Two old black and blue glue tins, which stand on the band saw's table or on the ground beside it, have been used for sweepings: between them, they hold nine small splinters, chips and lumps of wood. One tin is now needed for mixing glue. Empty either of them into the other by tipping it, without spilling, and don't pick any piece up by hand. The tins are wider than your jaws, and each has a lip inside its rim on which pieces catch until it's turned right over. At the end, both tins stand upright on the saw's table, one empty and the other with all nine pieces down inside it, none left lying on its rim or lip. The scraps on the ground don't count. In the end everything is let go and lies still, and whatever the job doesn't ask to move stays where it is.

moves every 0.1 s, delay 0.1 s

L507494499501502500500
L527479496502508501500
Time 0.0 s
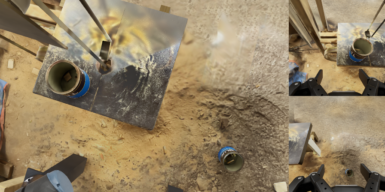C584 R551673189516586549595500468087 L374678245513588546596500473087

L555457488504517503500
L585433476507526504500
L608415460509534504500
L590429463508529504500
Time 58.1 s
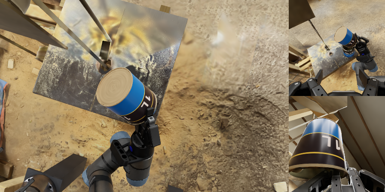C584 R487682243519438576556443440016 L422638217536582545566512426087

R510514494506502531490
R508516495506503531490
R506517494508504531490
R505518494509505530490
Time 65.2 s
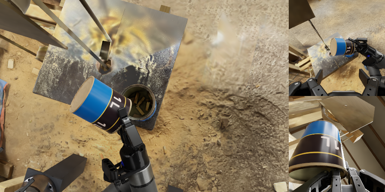C584 R467677243479466591551416480015 L422638217536582545566512426087

R480504507489490484490
R480504506489490485490
R480505506489489484490
R479506506490489484490
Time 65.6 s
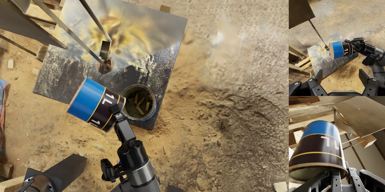C584 R462679245467479592540409493015 L422638217536582545566512426087

R480506505490489484490
R479506505491489484490
R479506505491488484490
R480506505492488484490
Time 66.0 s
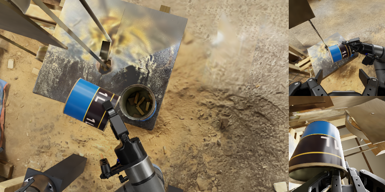C584 R457681247457493590527404505015 L422638217536582545566512426087

R480507505492488484490
R480507504493487484490
R481507504493488484490
R480508504494487484490
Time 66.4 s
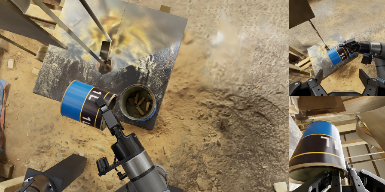C584 R451684249448506585513402515015 L422638217536582545566512426087

R480508504494487483490
R481508503495487484490
R481509503495486483490
R481509503495486483490
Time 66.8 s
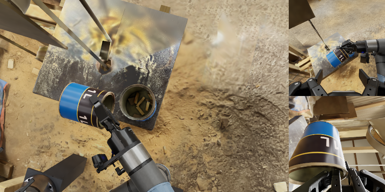C584 R447687250440519578497402522015 L422638217536582545566512426087

R482509503496486484490
R482509502497486483490
R482510502497485483490
R483509502498486484490
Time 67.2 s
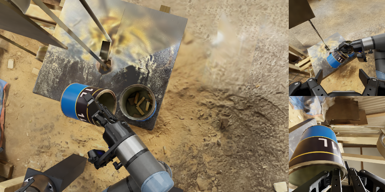C584 R442690251435532569480405525015 L422638217536582545566512426087

R483510502498485483490
R483511502499485483490
R484511502499485484490
R484512502500485483490
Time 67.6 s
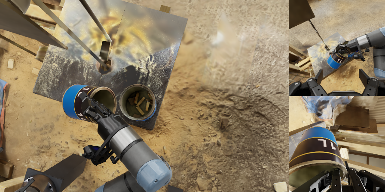C584 R438693251433543560464410524015 L422638217536582545566512426087

R484513501501484482490
R486511501501485484490
R485512501502484483490
R484513501502483483490
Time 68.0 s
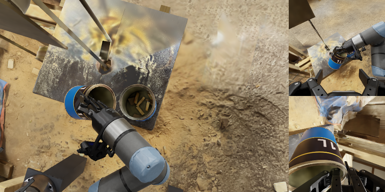C584 R434697252433553551449416519015 L422638217536582545566512426087

R486512500503485485490
R485513500504483484490
R484514499505482483490
R487511500504485485490
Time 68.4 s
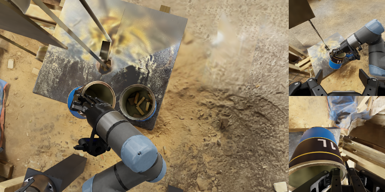C584 R431700252434562543436424510015 L422638217536582545566512426087

R487512499505484485490
R487512500506484484490
R488510500506485486490
R489510500507484486490
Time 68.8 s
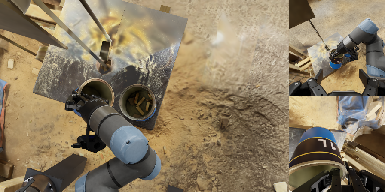C584 R429704252438569537425433499015 L422638217536582545566512426087

R489510499507484486490
R490510499507484487490
R492507499506488490490
R492507499506488490490
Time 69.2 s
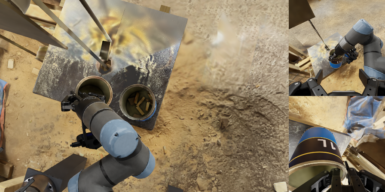C584 R426707252442575532419443486015 L422638217536582545566512426087

R493506500507488491490
R493507500507488491490
R493506500507489491490
R494506500508489491490
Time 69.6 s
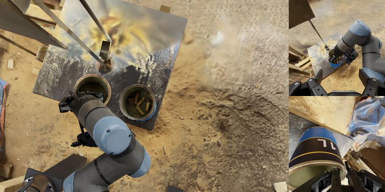C584 R425709252445578530417450476015 L422638217536582545566512426087

R494505500508489492490
R494505500508489492490
R495504500507490493490
R495504499507490493490
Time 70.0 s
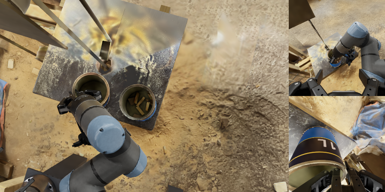C584 R424710252448580530416458466015 L422638217536582545566512426087

R496502499505493495490
R496502499506493496490
R496502500506493496490
R496502500506493496490
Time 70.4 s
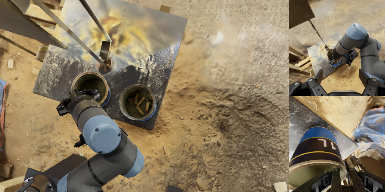C584 R424712252450581530417464458015 L422638217536582545566512426087

R496503500506492495490
R497503499506492495490
R497503499506492495490
R497502499506493496490
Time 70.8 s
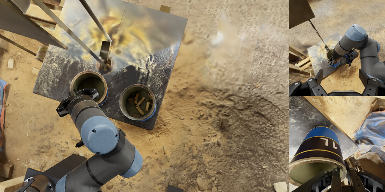C584 R423712252451582531418469452015 L422638217536582545566512426087

R497502499506493496490
R498503499507492496490
R497503499508491495490
R498503499509490495490
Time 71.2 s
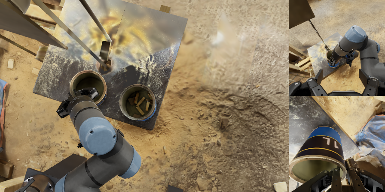C584 R423713252452582531420474446015 L422638217536582545566512426087

R498502499509491495490
R498501500507493497490
R498499500505495498490
R498498500503497499490
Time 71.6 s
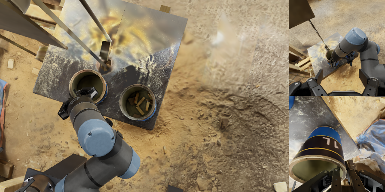C584 R423715252454582533423481439015 L422638217536582545566512426087

R498497499
R498497499
R498497499
R498498499
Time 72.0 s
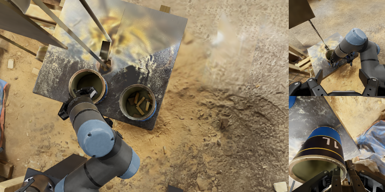C584 R423714252454582533424483437015 L422638217536582545566512426087

R499499500
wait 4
R502502500498500498490
R503504499497500496490
R503506499495500493490
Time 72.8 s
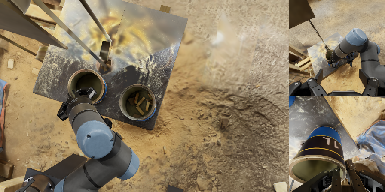C584 R422714252454582533424483437015 L422638217536582545566512426087

R503506500494500492490
R502507500494500491490
R502507499493499490490
R501508499494499490490
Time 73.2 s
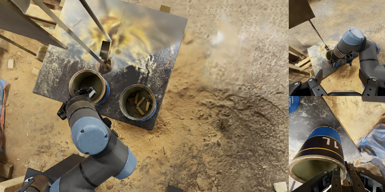C584 R423715252459586530423484438015 L422638217536582545566512426087

R501509499494499491490
R501511499495499493490
R501513499497500495490
R500511499498500497524
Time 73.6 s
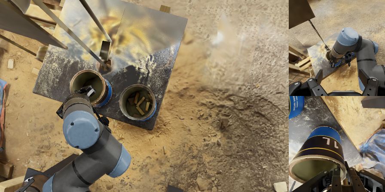C584 R424717251465590525423487438015 L422638217536582545566512426087

R500508499499500498524
R500506499499500499524
R500504499499500499524
R500504499499500500515
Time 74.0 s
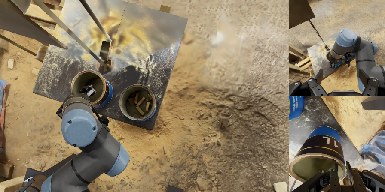C584 R424719251466591524422487438031 L422638217536582545566512426087

R500504499
R500504500
R500503500
R500502500
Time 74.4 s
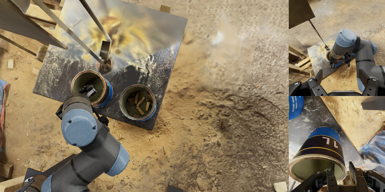C584 R424719251466591524422487438038 L422638217536582545566512426087

hold
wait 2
R503493499
R504488498
R504488498
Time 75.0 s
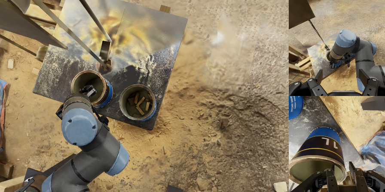C584 R423720251466591523422487438038 L422638217536582545566512426087

R505482498
R505479497
R504482498
R505480497
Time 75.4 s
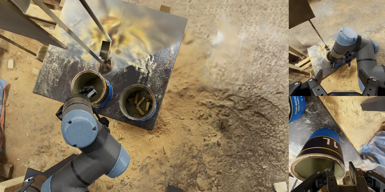C584 R425717250466591523422487438038 L422638217536582545566512426087

R506479497
R505482497
R505480497
R505479497
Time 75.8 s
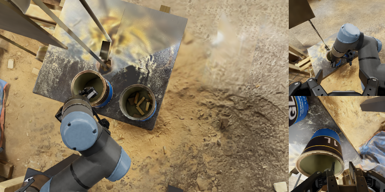C584 R426713249466591523422487438038 L422638217536582545566512426087

R504482497
R505480497
R506479497
R505482497
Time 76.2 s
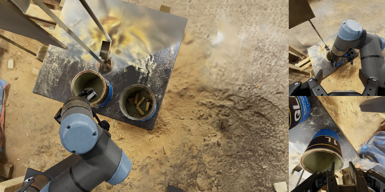C584 R427709249466591523422487438039 L422638217536582545566512426087

R504486498
R502490499
R501493500
R501494500
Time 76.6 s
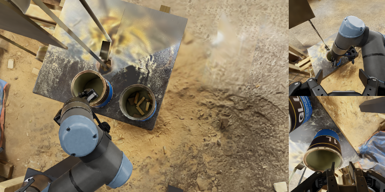C584 R428707248466591523422487438039 L422638217536582545566512426087

R500496500
R500497500
hold
hold
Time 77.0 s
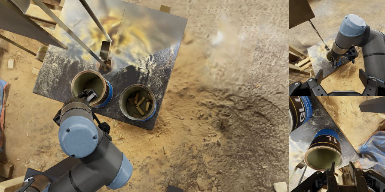C584 R428705248466591523422487438039 L422638217536582545566512426087

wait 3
R500501500501499499500
R499500501502496499500
R497498503504492499500
R494496504507487499500
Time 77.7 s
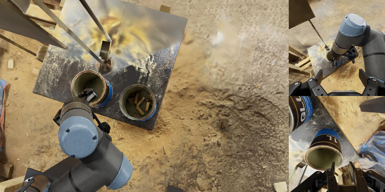C584 R428705248466591524423488437039 L422638217536582545566512426087

R492494506510481499500
R489491507513476498500
R488490508516471498500
R487488510519468497500
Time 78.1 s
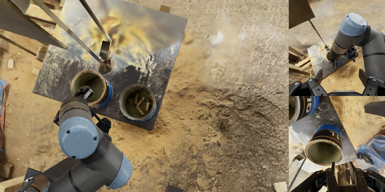C584 R426703249464590526432494427039 L422638217536582545566512426087

R486486511521465497500
R485485511523463496500
R485485511525461495500
R486484511526461494500
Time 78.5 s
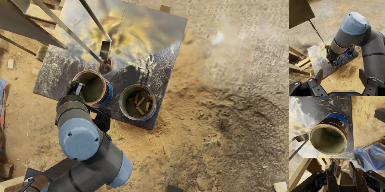C584 R423700252459586530456510411039 L422638217536582545566512426087

R486483511527461494500
R487483511527462493500
R487484510527464493500
R488484510526466493500
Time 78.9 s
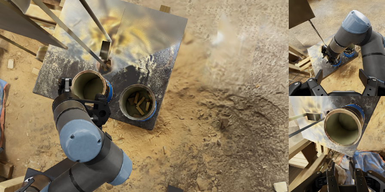C584 R420695255453582534487532406039 L422638217536582545566512426087

R489485509525469494500
R490486508523473494500
R492488507520477495500
R493491505516481495500
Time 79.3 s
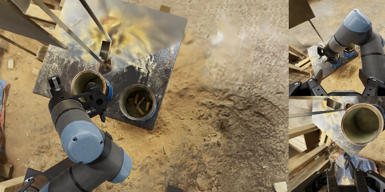C584 R417691257448577537514551415039 L422638217536582545566512426087

R495494503512486496500
R497498502507491498500
R498499501504495499500
R499500501502498500500
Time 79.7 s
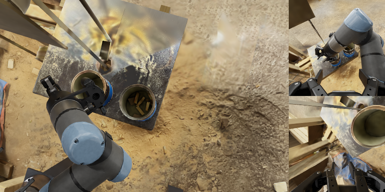C584 R415689258446575539526559424039 L422638217536582545566512426087

hold
R500502501
R501503500
R501502500
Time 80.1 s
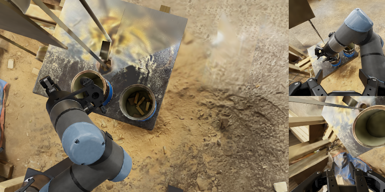C584 R415689258445574540527560425039 L422638217536582545566512426087

hold
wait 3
R508502498500499497500
R531508494500496490500
R563516486499492481500
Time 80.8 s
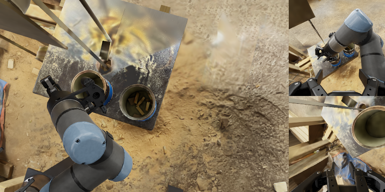C584 R416690258446575539528560425039 L422638217536582545566512426087

R594521475499488472500
R615525464497484467500
R618524457495483467500
R600520459495485473500
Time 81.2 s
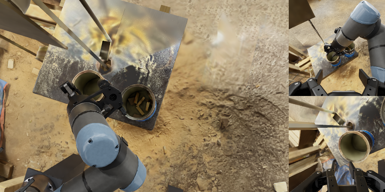C584 R435695252459585534545551427039 L422638217536582545566512426087

R570513469496489482500
R543507480497493489500
R523503489499496494500
R511500495500498497500
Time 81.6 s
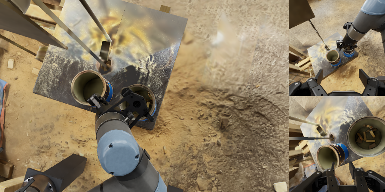C584 R454699244472592526560538430039 L422638217536582545566512426087

R505499498
R503498499
R501498499
hold
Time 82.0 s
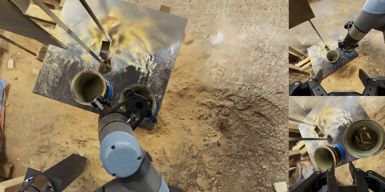C584 R456699243473593526562537431039 L422638217536582545566512426087

hold
hold
hold
hold
